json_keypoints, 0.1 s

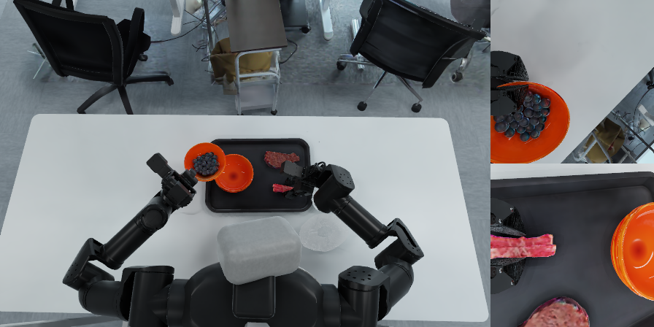R 422 -118 22, 7 43 -90, 98 -18 -1, 29. L 430 240 152, 53 6 -84, 61 -72 33, 4. Camera 9 6 1350, 36 2 -93, 3 -100 -1
{"right": {"points": [413.0, -169.7, 129.6, 397.7, -113.9, 21.7, 445.8, -122.7, 21.4]}, "left": {"points": [366.1, 233.0, 253.2, 437.2, 231.3, 155.8, 422.6, 248.8, 147.8]}}

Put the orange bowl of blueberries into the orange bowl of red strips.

{"right": {"points": [413.9, -169.7, 125.4, 390.5, -112.3, 17.5, 455.1, -124.2, 17.2]}, "left": {"points": [366.8, 180.9, 233.9, 435.3, 172.0, 135.2, 424.9, 187.7, 128.6]}}
